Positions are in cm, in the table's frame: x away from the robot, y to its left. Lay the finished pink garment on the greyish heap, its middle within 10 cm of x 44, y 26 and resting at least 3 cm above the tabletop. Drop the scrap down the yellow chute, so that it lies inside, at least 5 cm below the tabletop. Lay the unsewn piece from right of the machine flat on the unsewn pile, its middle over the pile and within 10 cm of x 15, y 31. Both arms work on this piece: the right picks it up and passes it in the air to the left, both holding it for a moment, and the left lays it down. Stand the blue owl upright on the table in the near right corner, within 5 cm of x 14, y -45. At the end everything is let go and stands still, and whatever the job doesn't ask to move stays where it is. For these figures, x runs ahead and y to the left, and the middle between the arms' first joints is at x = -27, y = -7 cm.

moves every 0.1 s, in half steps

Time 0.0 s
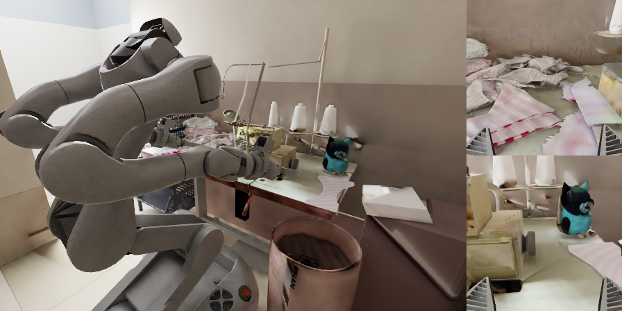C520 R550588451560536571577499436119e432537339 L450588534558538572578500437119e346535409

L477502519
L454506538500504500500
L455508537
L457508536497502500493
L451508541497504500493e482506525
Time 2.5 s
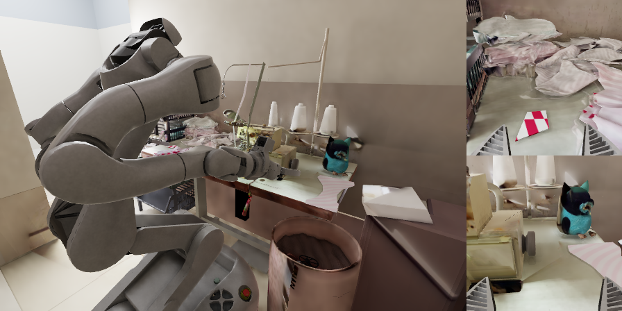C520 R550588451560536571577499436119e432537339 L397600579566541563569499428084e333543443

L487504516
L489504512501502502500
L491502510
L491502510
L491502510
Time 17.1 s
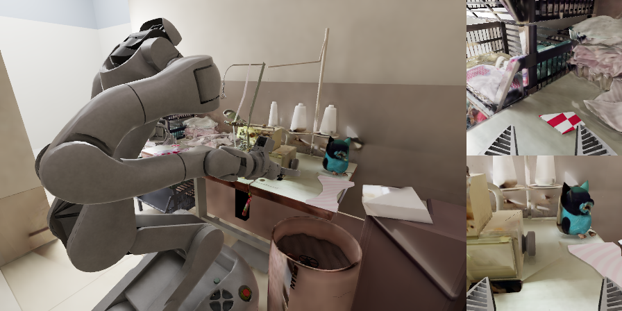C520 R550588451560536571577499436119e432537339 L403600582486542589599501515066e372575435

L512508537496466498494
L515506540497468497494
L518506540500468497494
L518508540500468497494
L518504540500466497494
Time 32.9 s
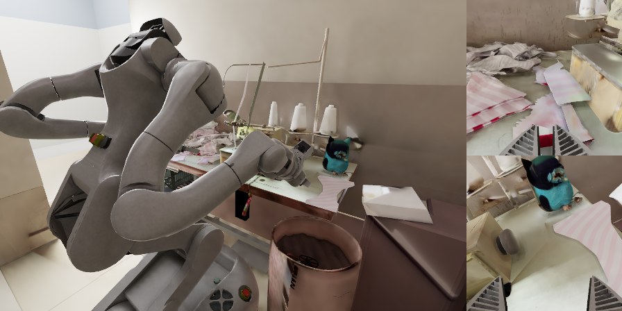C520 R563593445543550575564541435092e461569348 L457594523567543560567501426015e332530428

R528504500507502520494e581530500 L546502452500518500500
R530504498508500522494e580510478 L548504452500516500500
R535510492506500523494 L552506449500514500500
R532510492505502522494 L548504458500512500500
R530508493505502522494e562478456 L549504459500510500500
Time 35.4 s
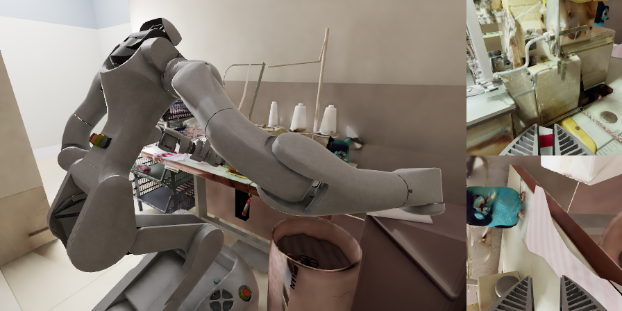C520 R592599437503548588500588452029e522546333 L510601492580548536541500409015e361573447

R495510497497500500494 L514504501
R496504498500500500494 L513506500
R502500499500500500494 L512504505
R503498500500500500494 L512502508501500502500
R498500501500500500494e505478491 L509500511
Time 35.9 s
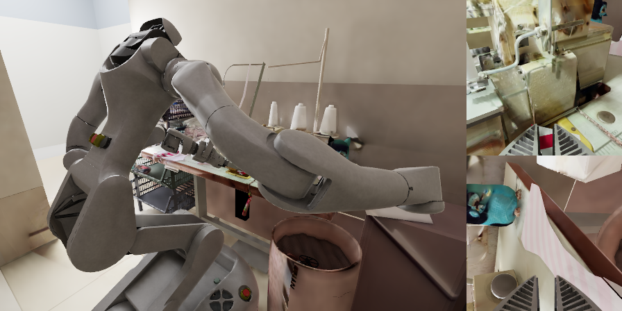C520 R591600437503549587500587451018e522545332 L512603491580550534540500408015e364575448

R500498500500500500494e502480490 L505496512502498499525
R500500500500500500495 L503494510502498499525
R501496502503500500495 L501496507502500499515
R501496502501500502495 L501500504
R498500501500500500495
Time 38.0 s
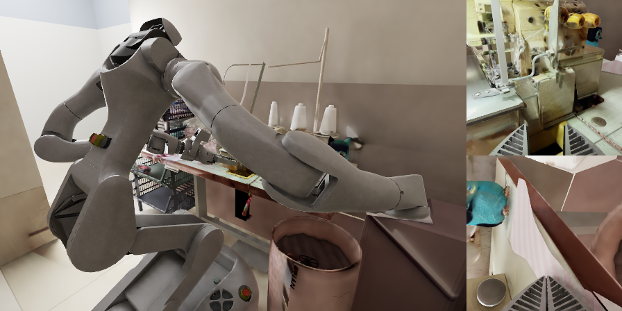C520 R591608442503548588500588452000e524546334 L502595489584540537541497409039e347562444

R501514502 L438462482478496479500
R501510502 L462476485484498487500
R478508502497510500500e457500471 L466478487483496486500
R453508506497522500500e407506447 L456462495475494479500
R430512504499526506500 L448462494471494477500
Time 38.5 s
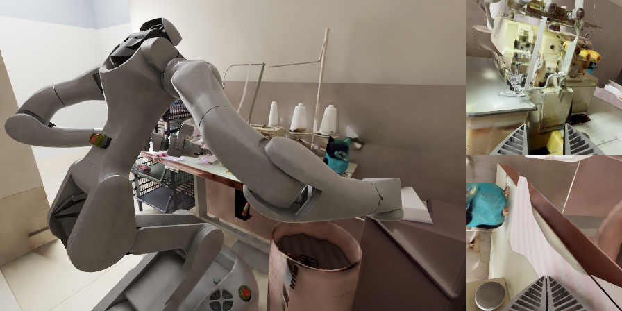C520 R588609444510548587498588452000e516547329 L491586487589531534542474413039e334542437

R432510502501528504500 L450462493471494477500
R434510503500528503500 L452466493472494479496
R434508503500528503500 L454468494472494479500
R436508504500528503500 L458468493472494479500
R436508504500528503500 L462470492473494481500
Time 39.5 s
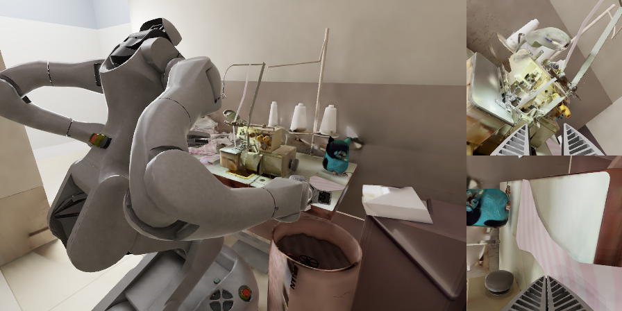C520 R567606443536545582484589458000e474546320 L474567484594508533527423442036e328515429

R463494455510494499500 L494484489484496487500
R463496443517490496500 L496480485479496484500
R469506440515492496500 L495484488480496485500
R469504440516492497500 L498482486482496484500
R468500436519492495500 L502480483479496481500
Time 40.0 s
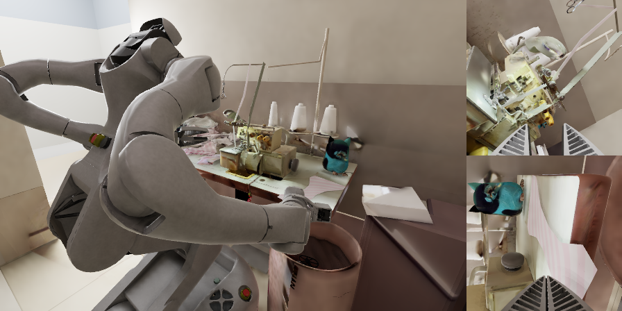C520 R558603429531530590492595471000e468541319 L473561481594499535515411457036e328513427

R472504445515494496500 L501484486481496487500
R478512451519496497507 L504484483480496485500
R479518453525496495507 L506480482479496481500
R487516466520498496507 L506486485483498486500
R497518484517500496530 L506486485484498487500
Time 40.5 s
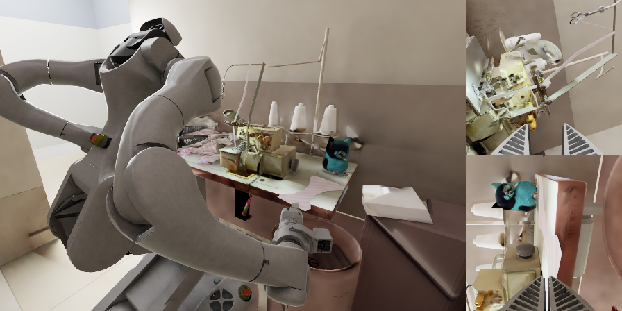C520 R553606417529513595498599487010e469545321 L474557478592493539504404472036e329514425

R498524494517500496529 L507484484484498487500
R503526497517500496515 L506488485485498489500
R506520498515500496500 L505490488487500490500
R506510501507502496500 L505496491492500494500
R505504503 L505492488492500494500
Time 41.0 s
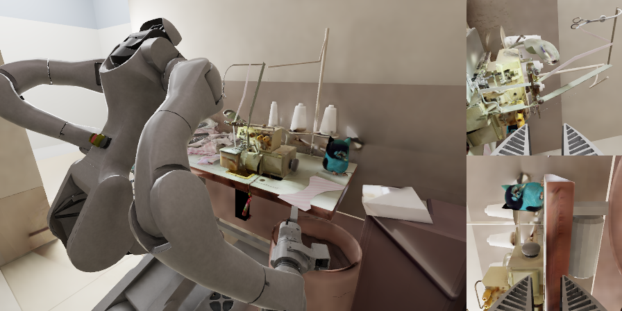C520 R553610415529502596501600497031e472553326 L475554475590489542496402482036e330515423

R501500504 L505490488491500492500
R498500504 L505490491491500492500
L504492489491500492500
L505492488490500491500
Re499510508 L505492488490500491500
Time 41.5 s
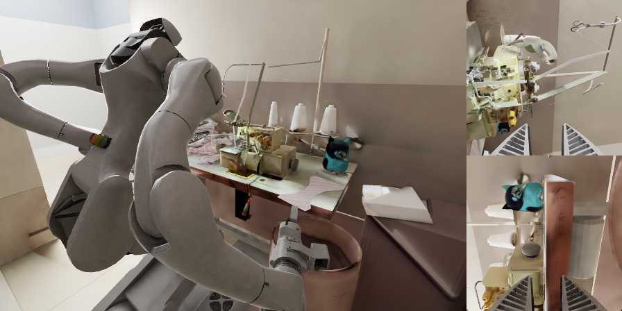C520 R553611416530502596501600498031e472553326 L475552474589486544490401490036e331516422

Re499510508 L506494492493500495500
L503498495
L503500495
L503500495
L505500496
L505500496
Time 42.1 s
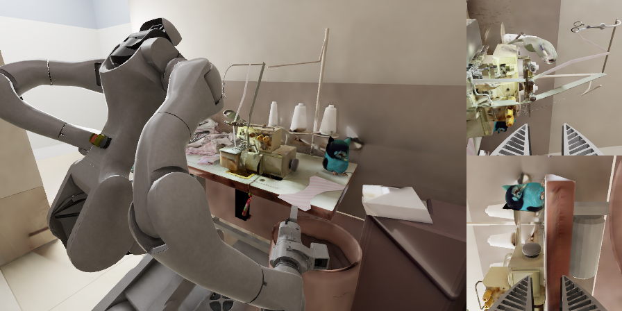C520 R553610416530502595501600498031e472554327 L475551473588486545488401491036e331516421

L502500496
hold
hold
R525500508500490500500
R547500516500482500500
R544496515502486499500
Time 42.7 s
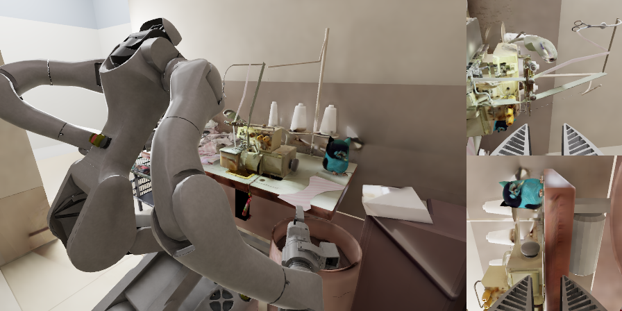C520 R558611417523502597501600498031e480557328 L475551473588486544488401492036e331516421

R523496525502494499500
R508500532
R504500530
R504496517
R504496515
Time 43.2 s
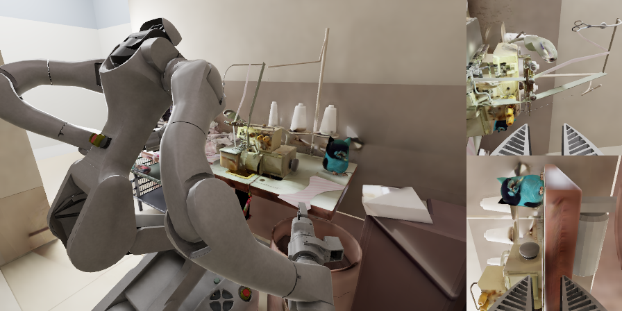C520 R560611423521502598502600498031e484559329 L475551473588486544488401492036e331516421

R504496517
R503496516
R503496513
R503498513
R503498513
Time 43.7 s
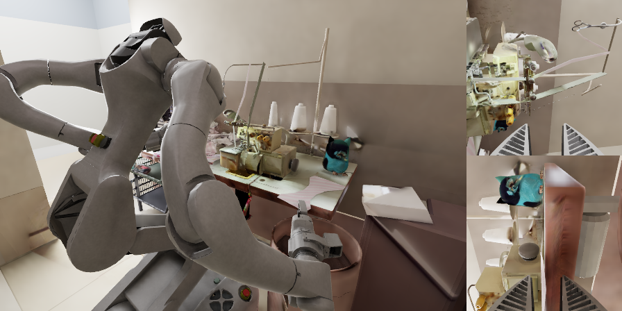C520 R561611426521502598501600498031e484560330 L475551473588486544488401492036e331516421

R503496513
R502496509
R501496504501500502495
R501498502501500502495
R501496502501500502494
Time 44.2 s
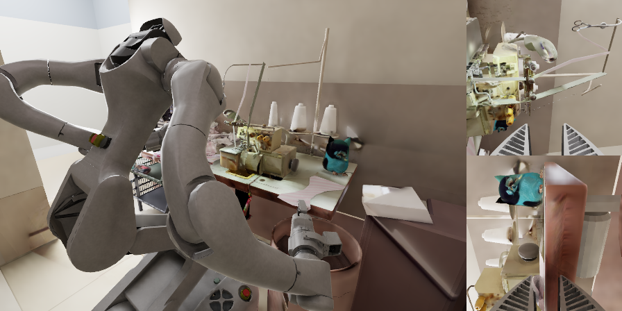C520 R561611428521502598501600498025e484561331 L475551473588486544488401492036e331516421

R501496502501500502494
R501498502501500502494
R500500500500500500494
R500500500500500500494
R500500500500500500494
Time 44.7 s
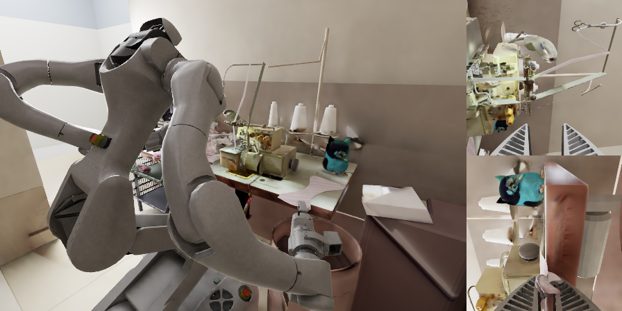C520 R561611428521502598501600498015e484561331 L475551473588486544488401492036e331516421

R500500500500500500495
R500500500500500500495
R500500500500500500495
R500500500500500500507
hold
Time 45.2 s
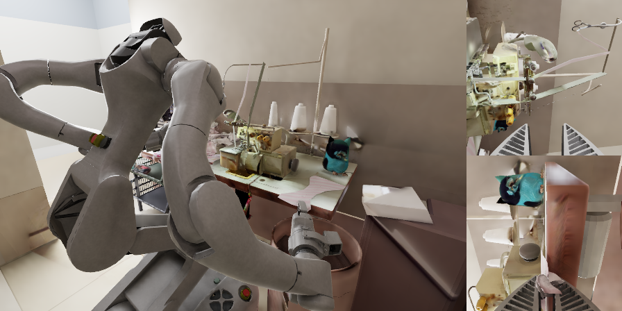C520 R561611428521502598501600498014e484560331 L475551473588486544488401492036e331516421

hold
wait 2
R500494500
R500488500
R499450498
R497412500
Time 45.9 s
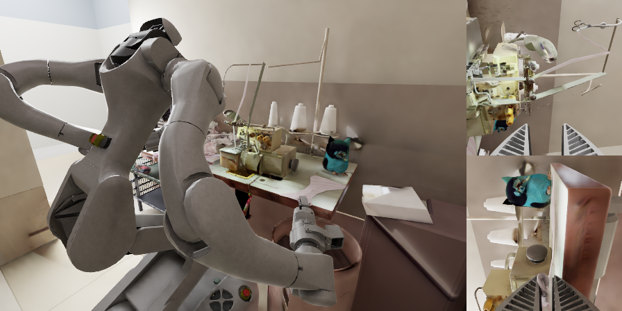C520 R562603428521501598501600499013e482558328 L475551473588486544488401492036e331516421

R486398502
R482400500
R477402501502504499500
R470406502502506496500
R467406501505510493500
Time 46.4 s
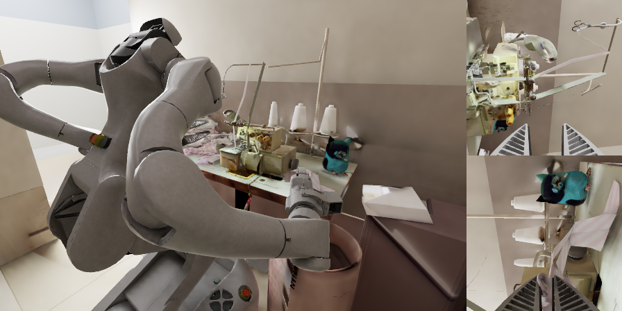C520 R558576430524499597504600501013e471546321 L475551473588486544488401492036e331516421

R463404502506512492500
R460410505506512492500
R460416508504512492500
R454430517502510493500
R446442526503508495500e415472532
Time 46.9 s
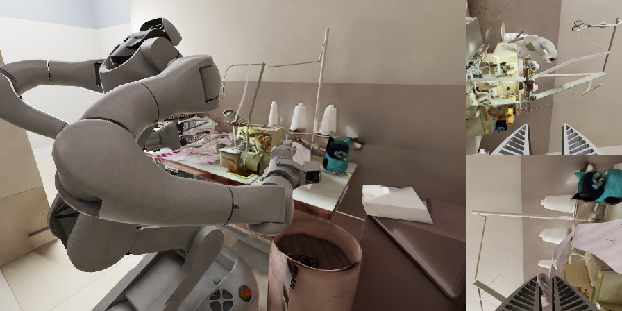C520 R546555434531492595510599505013e451536323 L475551473588486544488401492036e331516421

R443464532502506496507e423480538
R446478535
R457486530
R456492531499502498500
R450500539
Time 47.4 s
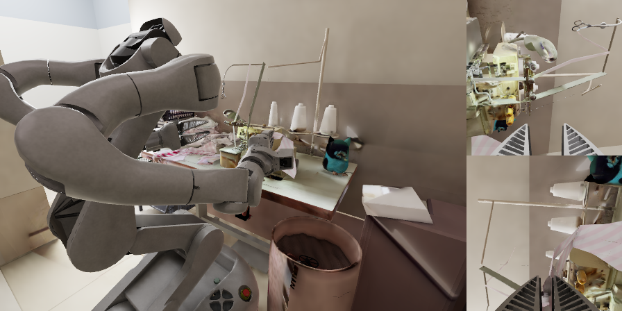C520 R532550444533490594512599506012e437531331 L475551473588486544488401492036e331516421

R451498538
R451498538
R450498539e466452515
R451496538e477444504
R448500538
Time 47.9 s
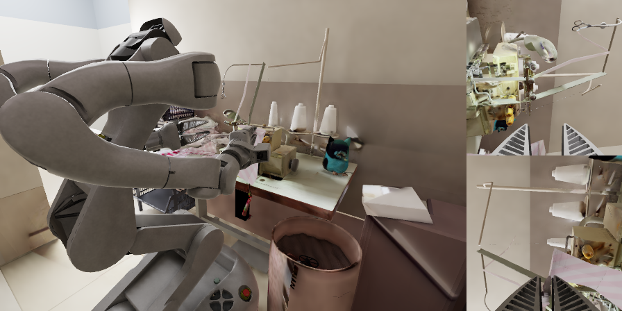C520 R519549455533490594512599506012e427523338 L475551473588486544488401492036e331516421

R446500542
R452500540e487454503
R453498537e495454491
R445500540
R450500537
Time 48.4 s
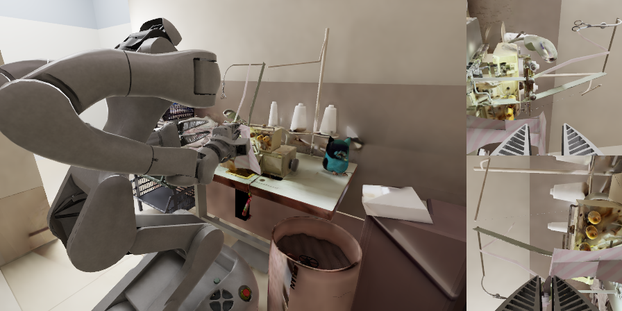C520 R505549466533490594512599506012e423513340 L475551473588486544488401492036e331516421

R473500520e505482491
R480502517e510488481
R473506520
R474506519
R480504514
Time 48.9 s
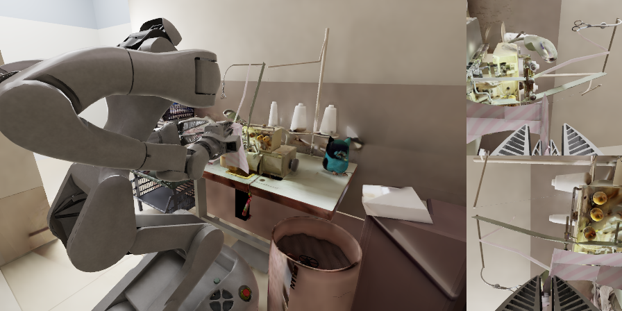C520 R498548472533490594512599506012e423510340 L475551473588486544488401492036e331516421

R485504510
R488504507e507500489
R491504508e510502487
R486504509
R489502509
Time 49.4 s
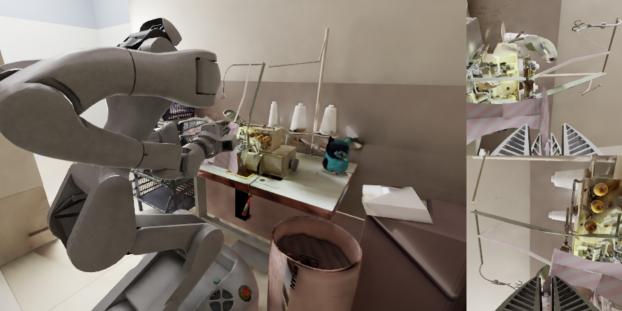C520 R495548474534490594512599506012e424509339 L475551473589486544488401492036e331516421

R491502508
R492504506
R495504504
hold
hold
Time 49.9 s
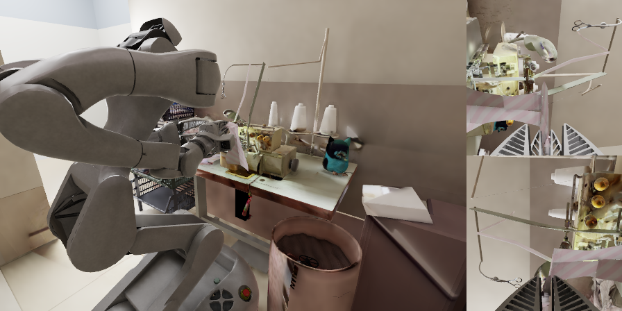C520 R494548475533491594511599506012e423509339 L475551473589486544488401492036e331516421

hold
hold
hold
hold
hold
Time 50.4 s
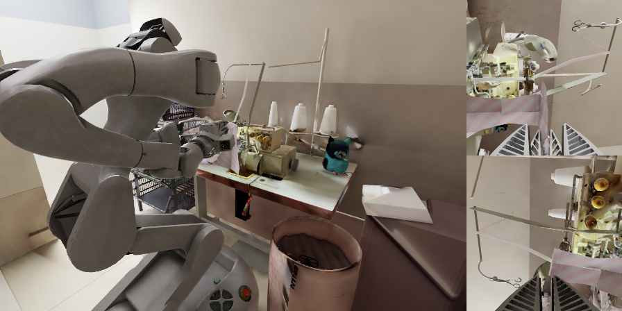C520 R494549475533491594512599506012e423509340 L475551473589486544488401492036e331516421

hold
hold
hold
hold
hold
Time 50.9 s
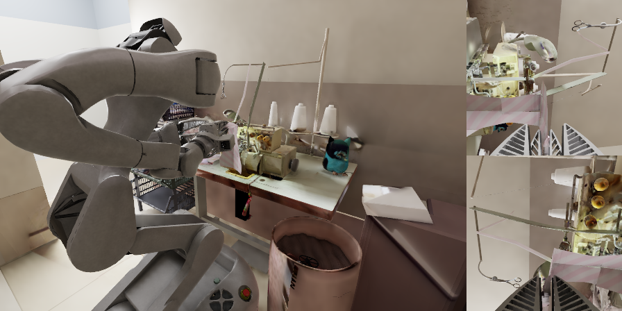C520 R494549475533491594512599505012e423509340 L475551473589486544488401492036e331516421

hold
hold
hold
hold
hold
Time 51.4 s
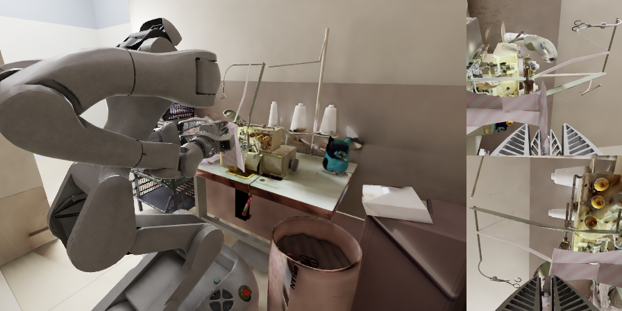C520 R494549475533491594512599505012e423509340 L475551473589486544488401492036e331516421

hold
hold
hold
hold
hold
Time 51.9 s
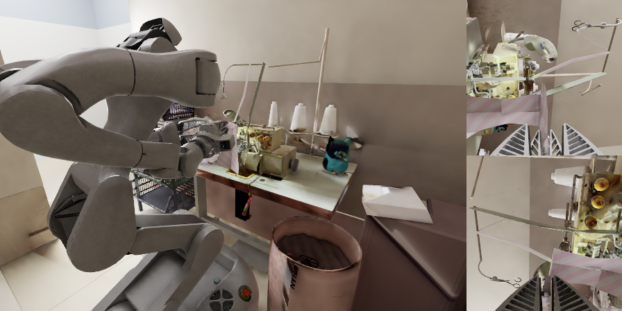C520 R494549475533491594512599505012e423509340 L475551473589486544488401492036e331516421

hold
hold
hold
hold
hold
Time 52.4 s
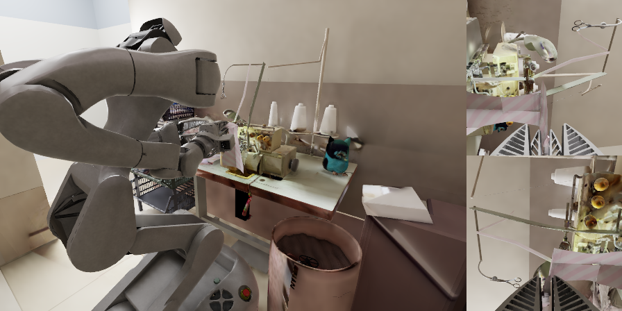C520 R494549475533491594512599505012e423509340 L475551473589486544488401492036e331516421

hold
hold
hold
hold
hold
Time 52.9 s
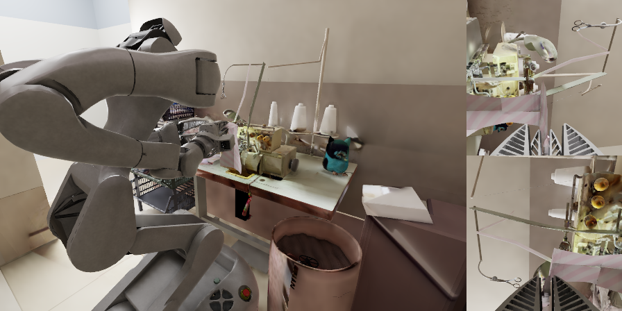C520 R494549475533491594512599505012e423509340 L475551473589486544488401492036e331516421

hold
hold
hold
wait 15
L527494514501502502500
L547490526501506502500
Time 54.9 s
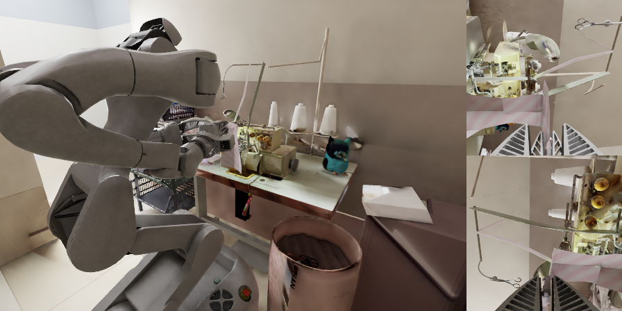C520 R494549475533491594512599505012e423509340 L477552474589487544489401492036e331517421

L542484522502506499500
L534488522
L532492520
L530490517
L519492510
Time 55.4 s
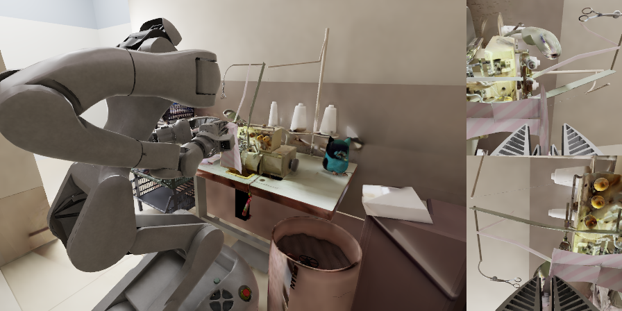C520 R494549475533491594512599505012e423509340 L487550478590487542489401492036e334528421

L515494508
L516496507
L516496507
L514496507
L512494505
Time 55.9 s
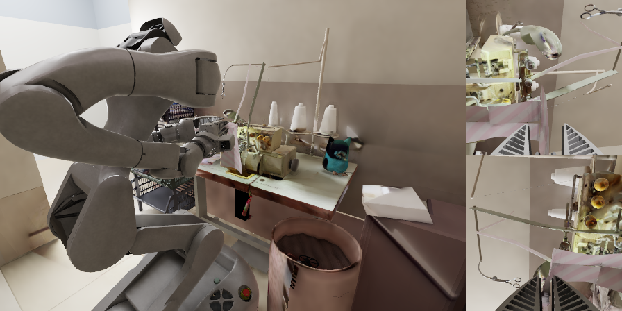C520 R494549475533491594512599505012e423509340 L490549480590487542489401492036e336532420

L512494505
L512496505
L511496504
L507498502501500502495
L504498502501500502495
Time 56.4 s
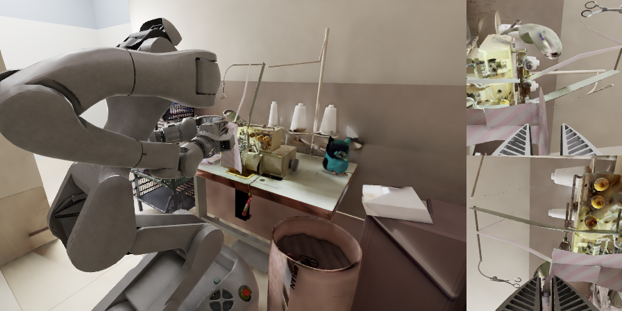C520 R494549475533491594512599505012e423509340 L492549481590487542489401492033e338534420

L503498500502500499494
L502498499502500499494
L502500499500500500494
L502500499500500500494
L500500500500500500494
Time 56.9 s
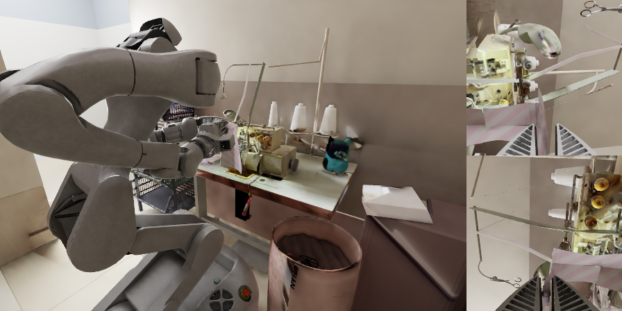C520 R494549475533491594512599505012e423509340 L492549481590486542489401492021e338535420

L500500500500500500494
L500500500500500500494
L500500500500500500494
L500500500500500500495
L500500500500500500495
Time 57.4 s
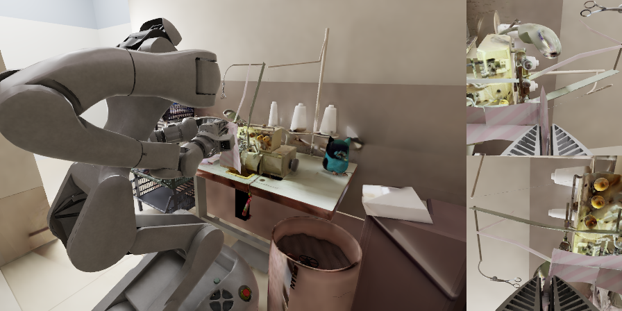C520 R494549475533491594512599505012e423509340 L492549481590486542489401492011e338535420

L500500500500500500495
L500500500500500500495
L500500500500500500507
hold
hold
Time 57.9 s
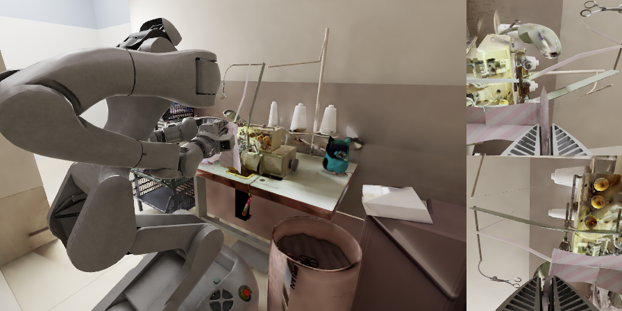C520 R494549475533491594512599505012e423509340 L492549481590486542489401492010e338535420

hold
hold
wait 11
R500500500500500500519
R500500500500500500519
R500500500500500500511
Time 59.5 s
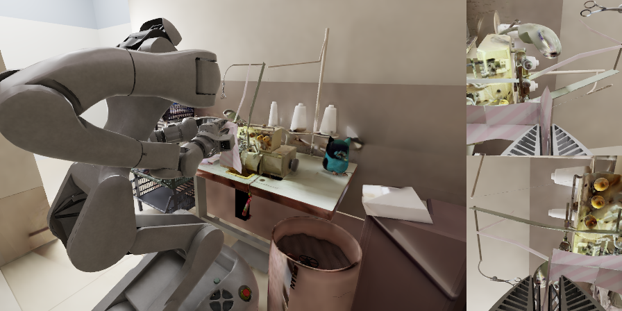C520 R494549475533491594512599505028e423509340 L492549481590486542489401492010e338535420

hold
hold
hold
R491504471
R484506443
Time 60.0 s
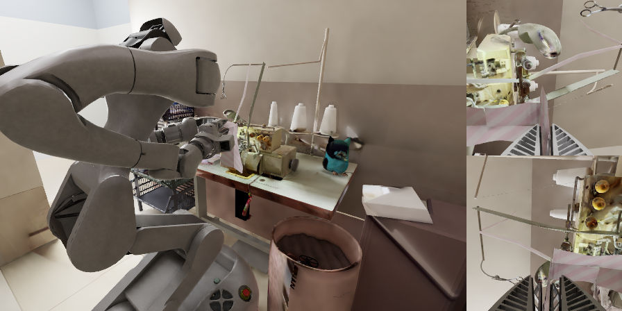C520 R493549471533490594513599506029e424507338 L492549481590486542489401492010e337534420

R479512434
R504512445494498492500 L474498516
R531512456490496485500 L447496531
R543502464490496482500 L439494533
R546500467492494481500 L440496531
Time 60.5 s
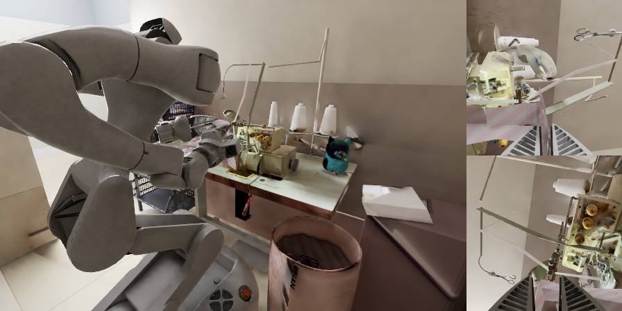C520 R499552459530493595525597499029e429502333 L482548488590486542489401491010e332526425

R548502468491494479500 L442496533
R547500472491494479500 L446496532
R546500474492494481500 L449498535
R548502476490494482500 L448500541
R546504474489494481500 L448500543
